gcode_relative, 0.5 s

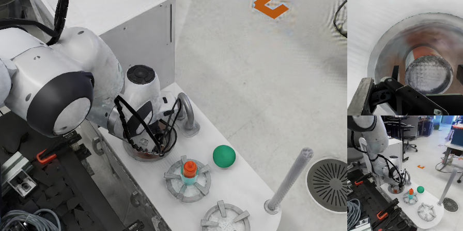R 554 179 -7, -1 -1 -100, -48 88 0, 83. Camera 290 -349 1124, 29 43 -86, 83 -56 0

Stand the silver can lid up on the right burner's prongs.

G91 G1 X-0.2 Y-0.2 Z-0.1 A0.0 B0.0 C0.0 S83.7
